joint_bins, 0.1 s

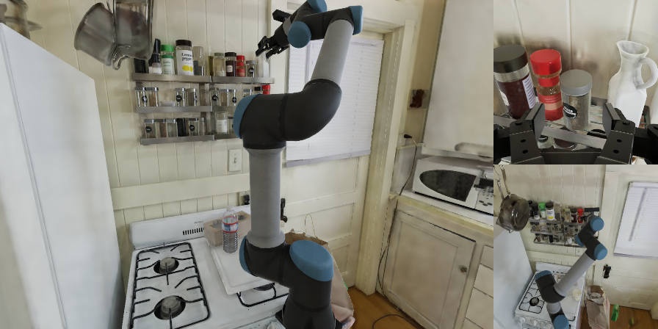R joints -243 -93 48 -88 -30 -43, 501 -208 872, 92 9 -37, 10 -100 0, 52. Camera -389 467 639, 81 -53 -23, -55 -84 -1

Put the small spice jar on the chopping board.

128 127 129 128 128 128 157
